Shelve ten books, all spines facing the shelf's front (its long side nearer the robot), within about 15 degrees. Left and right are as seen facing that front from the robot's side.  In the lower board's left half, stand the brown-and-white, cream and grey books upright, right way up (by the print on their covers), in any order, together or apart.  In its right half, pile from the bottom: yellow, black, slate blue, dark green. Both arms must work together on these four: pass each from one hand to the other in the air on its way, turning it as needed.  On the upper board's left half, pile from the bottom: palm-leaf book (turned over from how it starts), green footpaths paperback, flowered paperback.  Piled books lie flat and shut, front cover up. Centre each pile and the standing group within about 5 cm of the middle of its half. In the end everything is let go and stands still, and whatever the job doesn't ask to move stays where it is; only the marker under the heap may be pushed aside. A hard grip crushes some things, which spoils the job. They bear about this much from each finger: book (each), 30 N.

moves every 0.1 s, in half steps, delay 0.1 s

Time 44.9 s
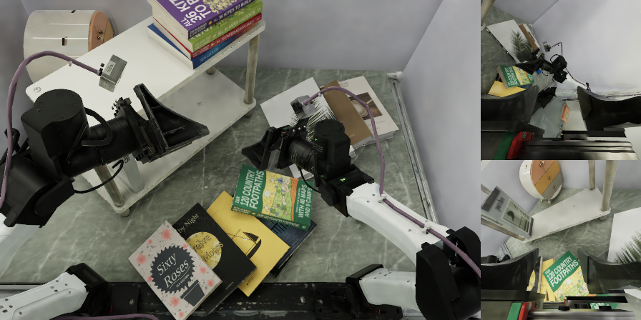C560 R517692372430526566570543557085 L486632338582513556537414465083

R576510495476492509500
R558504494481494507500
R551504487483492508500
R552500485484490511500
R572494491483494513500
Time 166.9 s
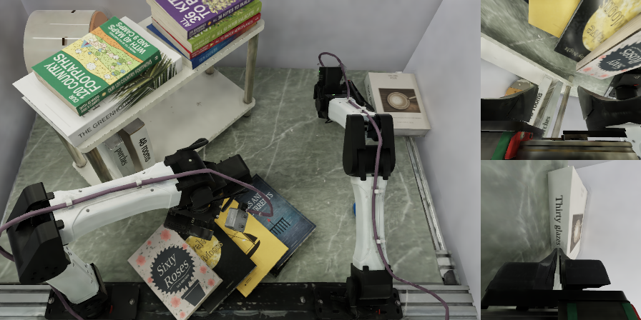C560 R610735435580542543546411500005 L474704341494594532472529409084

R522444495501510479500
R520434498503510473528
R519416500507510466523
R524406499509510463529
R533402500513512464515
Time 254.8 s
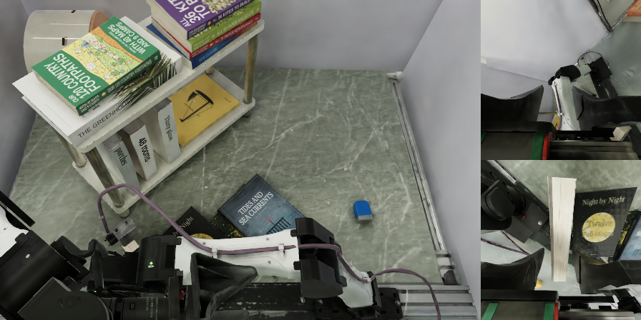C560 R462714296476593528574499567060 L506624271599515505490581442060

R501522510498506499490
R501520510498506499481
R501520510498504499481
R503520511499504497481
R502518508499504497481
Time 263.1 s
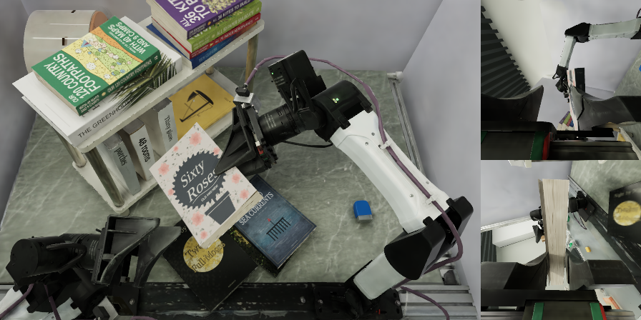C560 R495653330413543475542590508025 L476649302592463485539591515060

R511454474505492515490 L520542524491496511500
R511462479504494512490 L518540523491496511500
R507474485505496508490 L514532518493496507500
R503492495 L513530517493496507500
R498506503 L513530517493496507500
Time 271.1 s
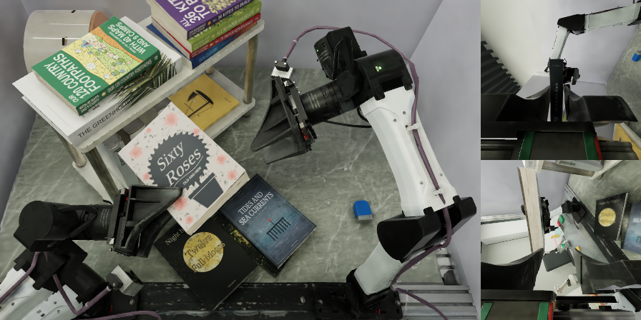C560 R512647337412544483540589522064 L481643314597476493525596512025

R527522521526514488500 L480490532481488516490
R525528525527516486500 L484490542477486514490
R527534524528518485500 L482482552477482514490
R530532524531520484507 L478478573475474513490
R531528526533520485507 L482482578471472513490
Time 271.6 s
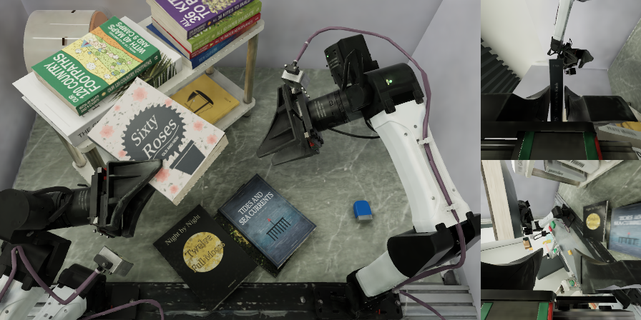C560 R516651339414551494547583530065 L474634322597480509519597513025

R528526527530518486506 L486492571472476511490
R528528531530520486505 L487490577471474508490
R529532532531520484500 L484488587472468506490
R529532532530520486500 L483486588474466505490
R534532533536522484505 L484482594472460504490
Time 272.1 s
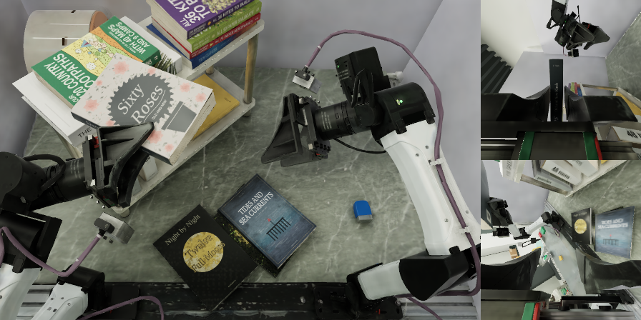C560 R520657340418556508555575538075 L471626334595484526515599506025

R536534537539524482505 L485484596472456504490
R534530536536522484500 L488488580475462503490
R538534540541526483505 L492488577474460505490
R542538545548528480505 L493490578470456503490
R550550548551532478505 L495486580467452503490
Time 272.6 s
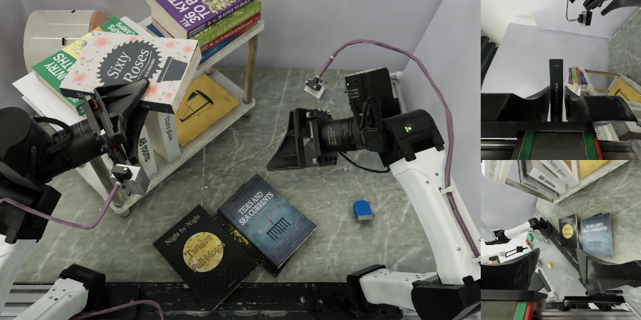C560 R525664341424559525564563544082 L469620350587489549515599496025

R553544552557534477500 L492482573470450503490
R553540554559534478500 L484492570467446503490
R554538557559536478500 L481504564465446504490
R554538557559536478500 L474500552466446502490
R553536554559536478500 L471500546468446502490
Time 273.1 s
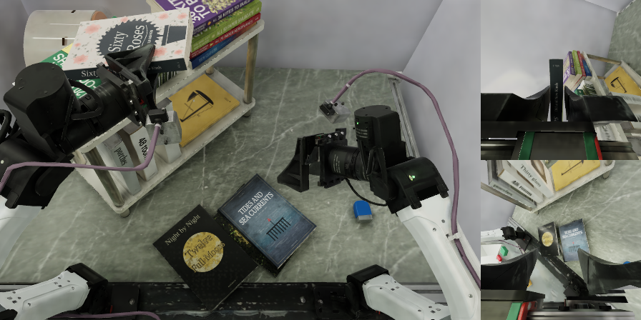C560 R534676344437558551577542548086 L470615364570500571516597484025

R543530541544528483500 L468506544467446503490
R530522528530520490500 L466512540468446506490
R519504526519514496500 L461518537468446506490
R513498525514512497500 L458522533468448506490
R510492522511510497500 L454528528470448507490
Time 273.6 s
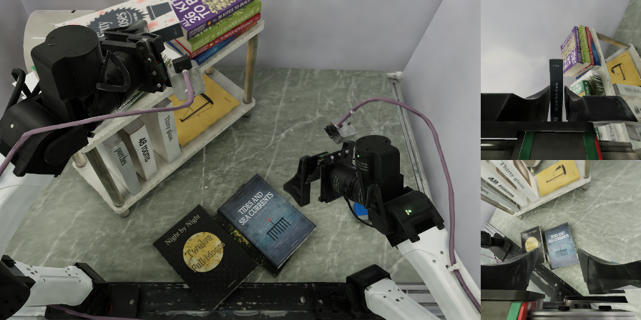C560 R539684345445553565584527548086 L466611373542513590523594476025

R508490521510510499500 L451528526470448507490
R509492520508510498500 L452532524471450508490
R507492519508508498500 L454534521474454507490
R507494516506508499500 L461538513478462510490
R505496510504506500500 L469540509480472509490
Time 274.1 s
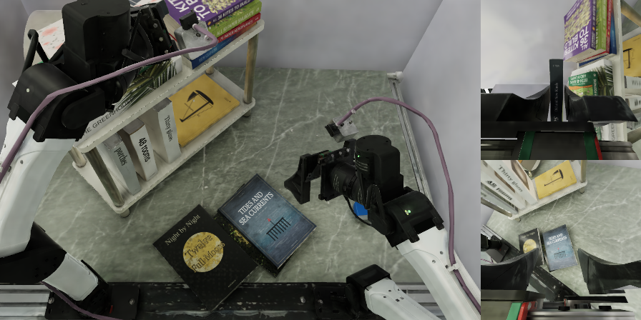C560 R539683347447551568585525547086 L460610380517522596529592474025

R503500507 L475536506483480508490
L480530506487486506490
L479526508490488505490
L479526511490488505490
L479524511491488506490
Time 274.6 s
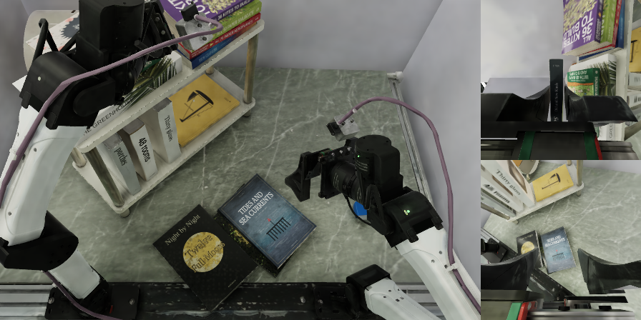C560 R540683349449550570586524545086 L457613382508526596531591472025

L487524509491490506490
L490524505491494506490
L493522500491496506490
L493520500492496505490
L494520499492496505490
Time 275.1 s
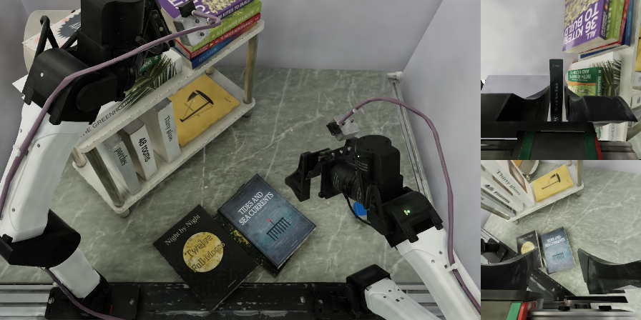C560 R540683348449550570586524545086 L455614384504527596532591473025

L494520499492496505490
L496520500492496505490
L497518498492498505490
L498514499495498504490
L500510500
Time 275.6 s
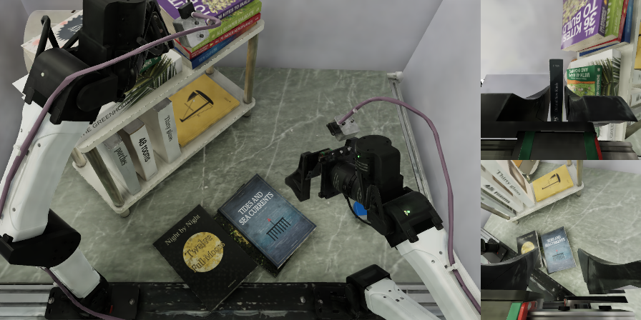C560 R540683348449550570586524545086 L455615384503529596531591471025

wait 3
L501496498
L501496498
L501496498
L501496498
L501496498
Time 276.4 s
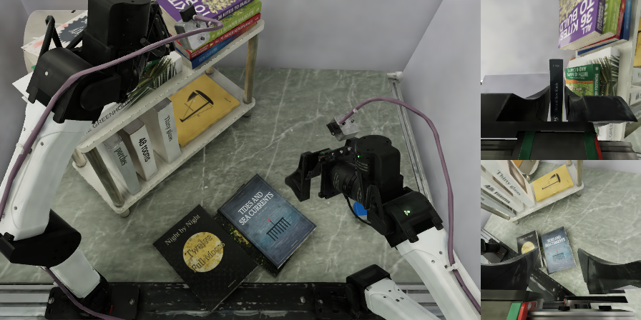C560 R540683348449550570586524545086 L454617384502531595530591470025

L501494498
L501494498
L497498505502504497490
L494502513503506495490
L487508518503504495490
L482508517506504494490
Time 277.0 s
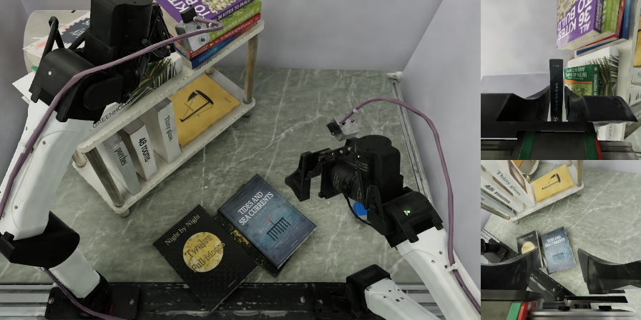C560 R540683348449550570586524545086 L453620386501533595530590469025

L488506511508506495490
L494508506507506497490
L501504503507508497490
L503504499507508497490
L502504501501508498514
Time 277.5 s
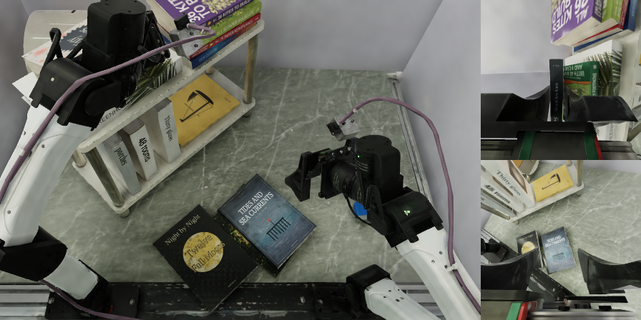C560 R540683348449550570586524545086 L451624387500532595531590470025

L502504501496508502509
L500488507497506501528
L498472511501504498518
L504484509503504495519
L512510507501504494505
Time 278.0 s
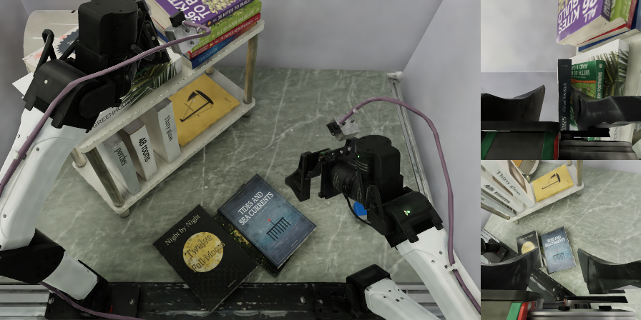C560 R540683348449550570586524545086 L449619387500527596532591474054

L520554498490508496500
L524576489483510497500
L523580479480512495500
L517558480474510481500
L517538485466508467500
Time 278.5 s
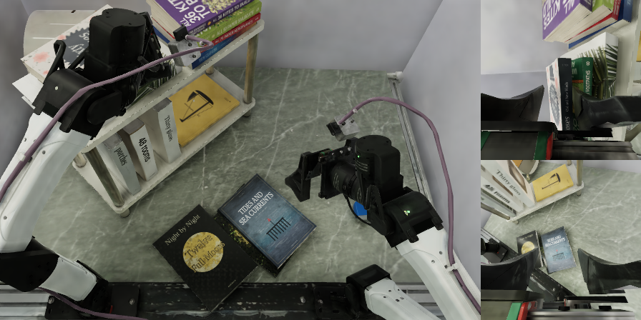C560 R540683348449550570586524545086 L450629386500533594530590468058

L518524490467502465500
L517512496472498466500
L529522487480498476500
L537528478482502484500
L540534473486504489500
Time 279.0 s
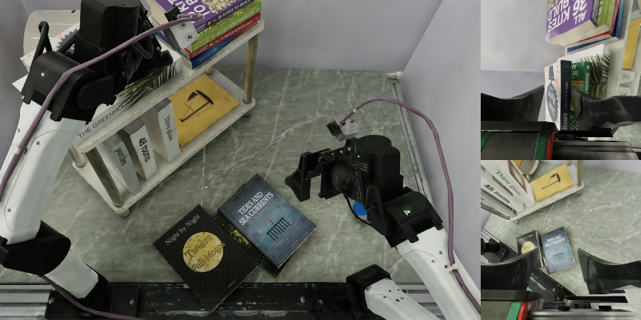C560 R540683348449550570586524545086 L452627385505540592546581463058

L536532476487506494500
L526530481490504496500
L518532483491502499500
L518532483490502501500
L521528482491504499500
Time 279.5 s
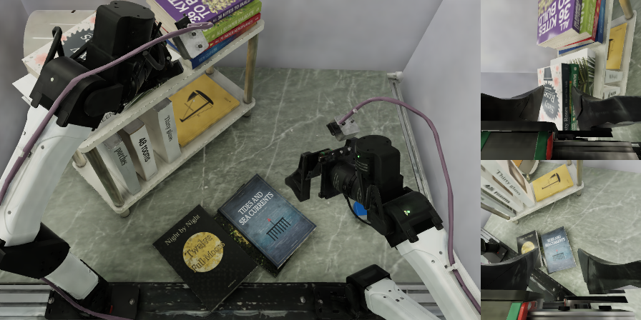C560 R540683348449550570586524545086 L456630382507542591545579460058

L519526484491504499500
L517528485489504498500
L513524487490502496500
L509522489492502497500
L508522491491502499500
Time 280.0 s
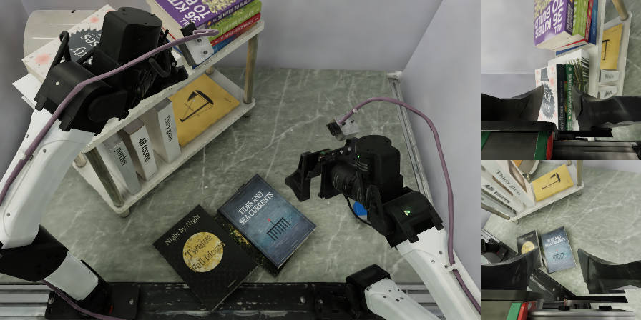C560 R540683348449550570586524545086 L458631380508542590545579459058

L507520493491502499500
L509518494491502499500
L509518494491502499500
L509518494491502499500
L506516494493502500500
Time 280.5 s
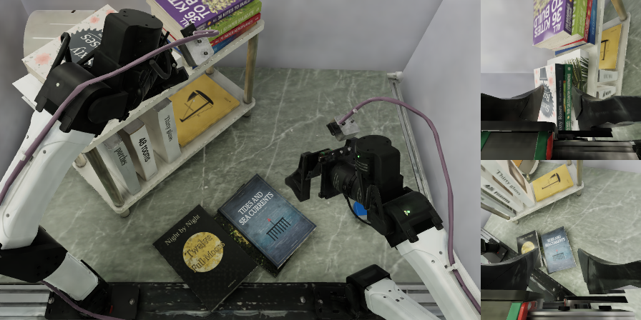C560 R540683348449550570586524545086 L459632379508543590546578458058

L504514498494502501500
L504510500
L504508500
L506508501
L506506501
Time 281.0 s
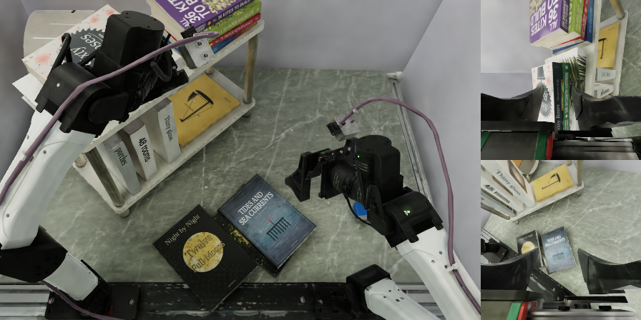C560 R540683348449550570586524545086 L458633379508544589546578457058

L505506503
L503504502
L503504502
L501504503
L501504503
hold
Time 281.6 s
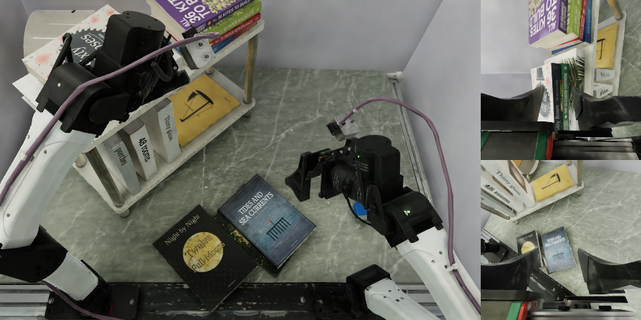C560 R540683348449550570586524545086 L459633379509545589546578456058

hold
hold
hold
R494508499510494487500 L496498481496498500500
R489514495519486477500 L489496460492496497500
R480526490527478468500 L501500434486500484500
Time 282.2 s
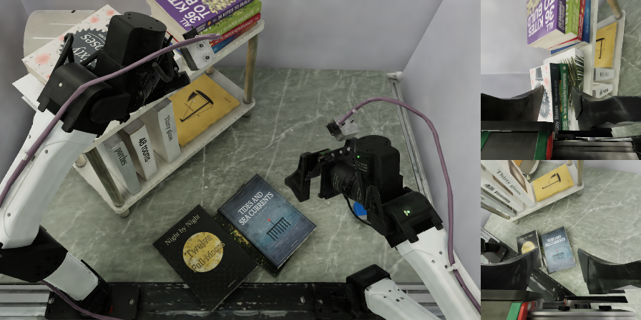C560 R539683348448550570585523547086 L459634378509546588545577455058

R480534490532476461500 L507498417486502470500
R478538491534476460500 L509512414482502461507
R476534492537474459500 L507518413481502455507
R476534492538474462500 L506528419479502454509
R478532493538476462500 L512536425476502455500
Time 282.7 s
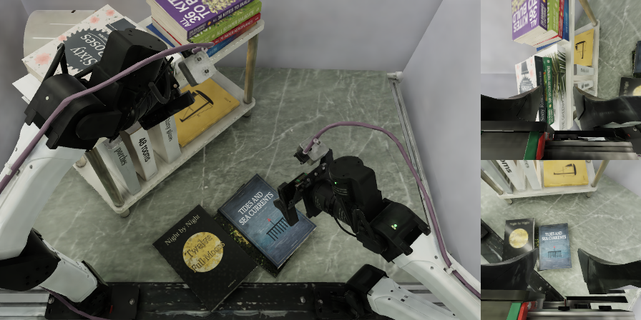C560 R532692341445552565574495567086 L463637364521553582556562446065

R478530491539476463500 L519542432473502457507
R476530490539476463500 L526542436473502457500
R477532488538476465500 L528540437474504455506
R479530489540476466500 L526540436474504455500
R480530487540476466500 L528530437476502452506
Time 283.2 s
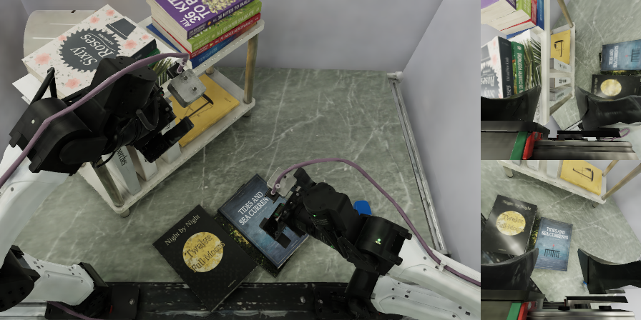C560 R526699335442552562556470577086 L466648354532561572565541436074

R479532485540476466500 L533522440479502451505
R480532483540476466500 L537520441479502451507
R481532481539476468500 L539522442476504452500
R482534479537478467500 L538520443476502452505
R483532478537478467500 L538518443476502452500
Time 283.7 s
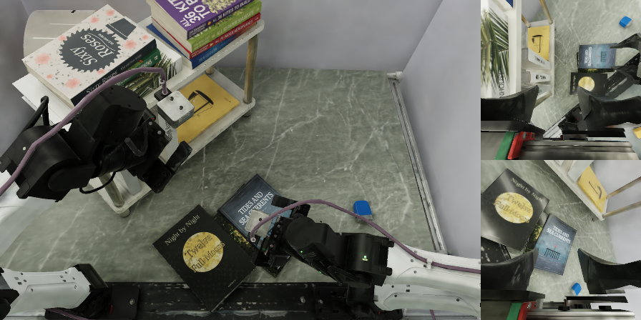C560 R521705328438551560531446578086 L469657343546564562571515431083

R484530476539476468500 L538516443476502452500
R489530476539476468500 L538514443475504454500
R491530476541474469500 L537512445475504454500
R491526476540474470500 L538512446475504454500
R489526476540474470500 L538512443473506453500
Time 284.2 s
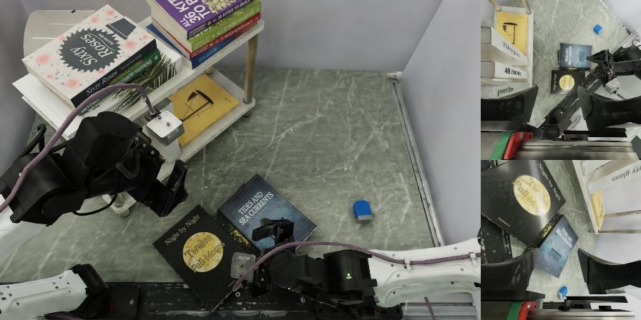C560 R517713320437554556501428569086 L473665332560562551571488431085

R488526478540474470500 L538510443473506453500
R484526481540472473500 L537506445473506453500
R481526481541470476500 L536504447474506455500
R486516492531480484500 L530494462482504465500
R483516497526482488500 L526492466484504469500
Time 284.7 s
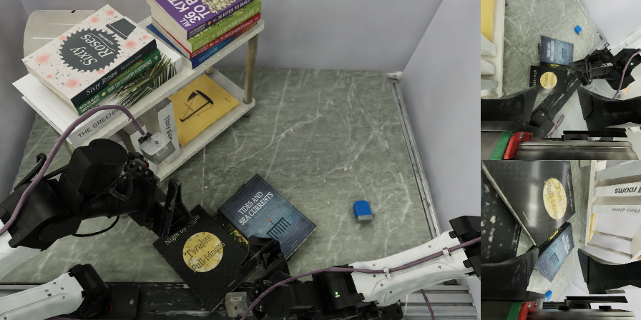C560 R514720313435554553473418551086 L477672322573556540565461435085

R481516500523486493500 L521492473488504474500
R481522500521484492500 L516498475489504476500
R484522499520486491500 L515498476489504479500
R487508501514490497500 L512490484494504482500
R493506503510494499500 L512486489500504486500
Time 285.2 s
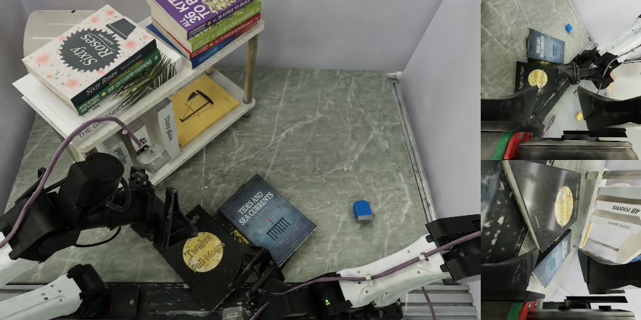C560 R510724312433554552463416539086 L479675317579551535560448439085

R501510506508498495500 L509484494502504489500
R507516507507500493500 L506488494503504492500
R509520508505502492500 L505492496501504494500
R511520509505502492500 L505494496501502494500
R511516509505502492500 L505492496501502494500
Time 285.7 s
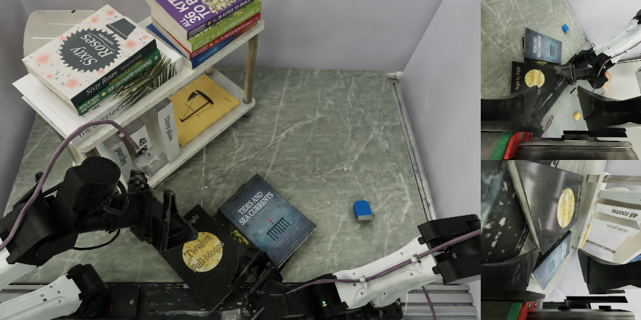C560 R510726312434554552460416536086 L479675316580549533558446439085

R510514506506500494500 L504488498501502494500
R510510506505500496500 L504488498504502493500
R509508508505502496500 L504486498504502493500
R507508507505502496500 L503486499504502493500
R507506507 L504488500503502495500
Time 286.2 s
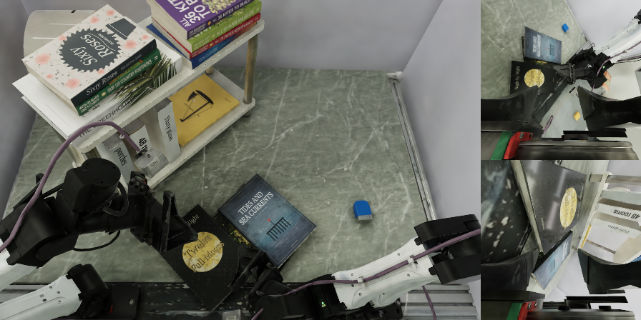C560 R510727312434555552458416536086 L479675316581548533557445439085

R507506507 L504492500
R506502506 L503494499
R504500505
R502498504
hold
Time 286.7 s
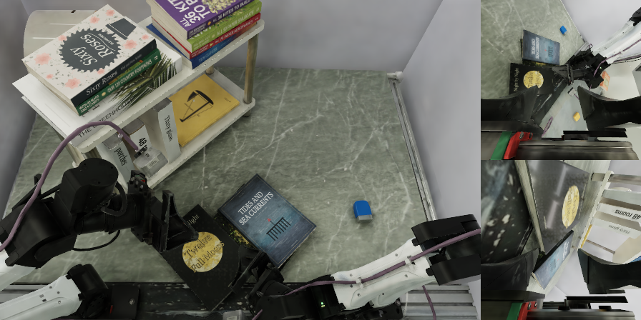C560 R511728312435555553457416534086 L480674316582546533556445438085

hold
hold
hold
R502500501502504508500
R503496499506506518500
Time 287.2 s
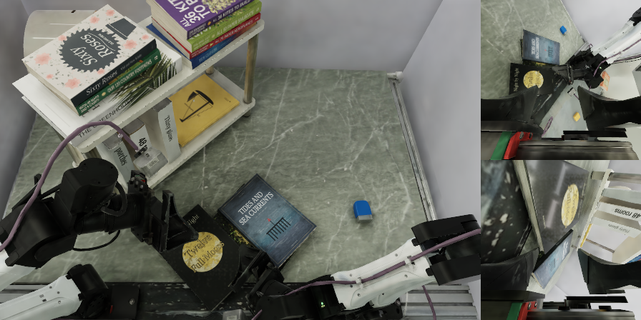C560 R511727313435554554458416534086 L480674316582546533556445438085

R508504498508506517500
R509508494507506516500
R495504492503502514500
R483498494499498513500
R472494504497498512500
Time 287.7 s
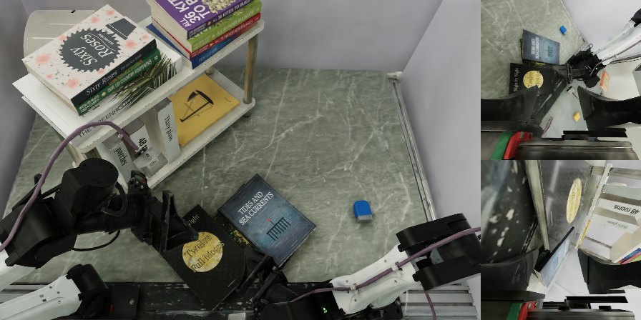C560 R513730313434548558462413529086 L480674316582546533556445438085

R466494509498498511500
R467502519497498505500
R467506519496498502500
R486514510494494487500
R510522504496494469500
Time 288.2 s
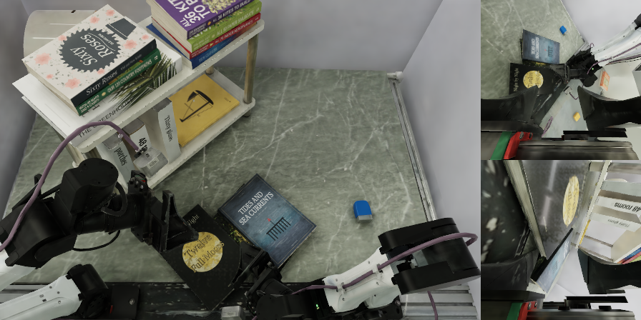C560 R511731317435547560464412530086 L480674316582546533556445438085

R505492496491492469490
R500462493487490471490
R489438498483492475481
R480426502482492479481
R458410511485496490481
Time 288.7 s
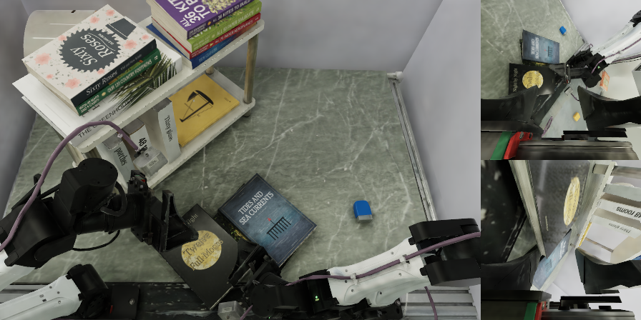C560 R509724318440557556454418535064 L480673316582546533556445438085

R441394520486498503481
R449412513497498517481
R462436504505498526481
R483472489512494526481
R493484489515494526481
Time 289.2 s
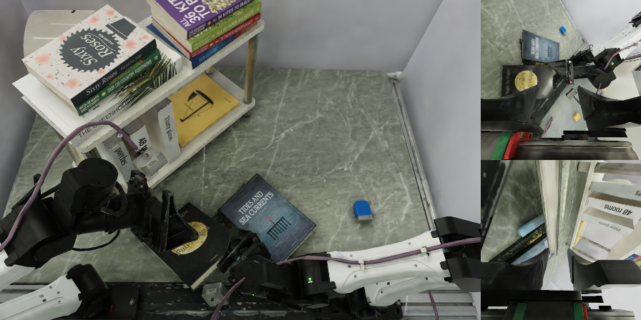C560 R504714321440557556457418537032 L480673316582546533556445438085

R493478489514496527481
R487470494510498525483
R486468496506498520486
R488472497504498517486
R489474495503498514491
